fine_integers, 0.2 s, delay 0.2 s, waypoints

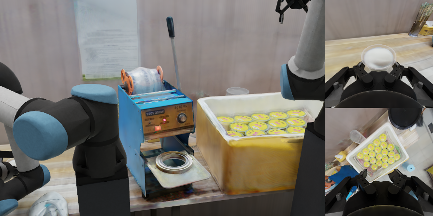R 324 -405 625, 0 -1 -100, -67 -75 1, 85. L 447 696 66, 82 -30 -50, -34 -94 0, 85. Camera -876 458 846, 89 -25 -39, -27 -96 0
32443,-40459,62505,29271,-11155,116,8499,44661,69642,6645,25356,-4412,14698,8491

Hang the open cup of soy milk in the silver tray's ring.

32435,-40455,62490,29271,-11155,110,8500,44908,69578,6603,25403,-4411,14644,7500
